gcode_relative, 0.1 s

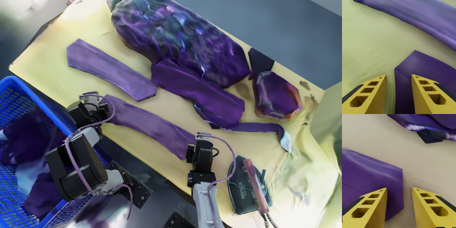R 292 7 15, 48 26 -84, 47 -89 0, 38. L 180 462 15, 50 48 -72, 70 -71 1, 38. Camera 150 46 888, 21 15 -96, 59 -81 0

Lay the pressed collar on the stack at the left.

T1 G91 G1 X0.0 Y0.0 Z0.0 A0.0 B0.0 C0.0 S37.1
T2 G91 G1 X0.2 Y0.3 Z-0.1 A0.0 B0.0 C0.0 S37.0
